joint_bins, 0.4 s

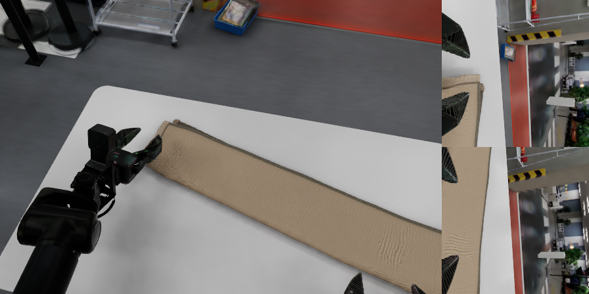R joints 33 0 3 -127 -3 14 2, 418 -192 110, 96 8 -28, 6 -100 -7, 93. L joints -16 23 1 -70 17 11 -15, 645 374 54, 93 -11 -34, -12 -99 0, 50. Camera 134 49 831, 55 15 -82, 26 -97 0

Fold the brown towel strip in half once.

128 128 128 128 128 128 128 255 117 125 125 148 125 119 126 136
